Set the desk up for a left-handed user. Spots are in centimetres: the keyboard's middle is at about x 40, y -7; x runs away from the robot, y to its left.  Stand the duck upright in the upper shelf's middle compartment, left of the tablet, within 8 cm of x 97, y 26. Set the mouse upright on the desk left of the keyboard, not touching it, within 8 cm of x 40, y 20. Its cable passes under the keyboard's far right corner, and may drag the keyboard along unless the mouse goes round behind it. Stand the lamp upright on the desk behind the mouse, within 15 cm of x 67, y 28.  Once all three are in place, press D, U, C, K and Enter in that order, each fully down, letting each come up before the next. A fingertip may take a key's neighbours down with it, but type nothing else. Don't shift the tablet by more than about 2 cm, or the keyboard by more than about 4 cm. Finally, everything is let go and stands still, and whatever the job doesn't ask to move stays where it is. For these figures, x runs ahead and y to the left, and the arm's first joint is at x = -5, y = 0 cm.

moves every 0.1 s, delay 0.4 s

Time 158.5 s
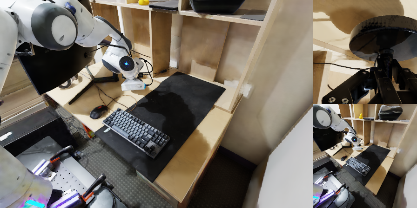C541 R455643483494568573400500491019e418526363

R496514502
R496508502
R496506501
R495506500501499500540
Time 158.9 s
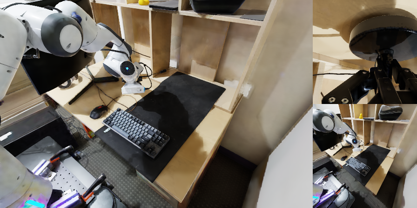C541 R454650483493569572400499490019e419530365

R495506499501499500540
R495506499501499500540
R495510495500500500531
R494512493499500500522
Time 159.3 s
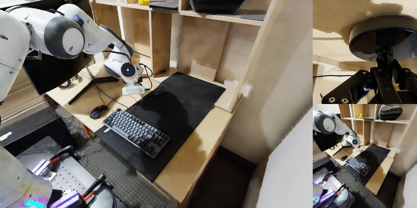C541 R455651484493569572400500490020e419532366

R495511494498499500513
R496508495
R497504496
R498501497
